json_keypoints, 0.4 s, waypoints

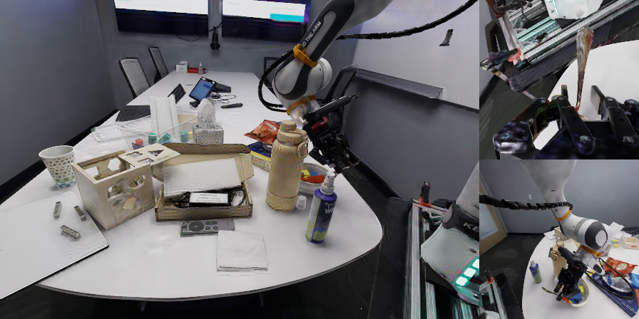R 285 -138 123, -75 12 -65, 40 87 -30, 33. Camera 195 554 443, 50 -74 -45, -82 -57 5
{"arm": {"points": [374.7, -153.1, 201.7, 274.4, -161.3, 131.2, 295.5, -115.7, 115.6]}}

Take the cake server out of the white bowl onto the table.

{"arm": {"points": [375.1, -152.6, 201.4, 281.0, -147.2, 126.5, 288.9, -129.8, 120.4]}}
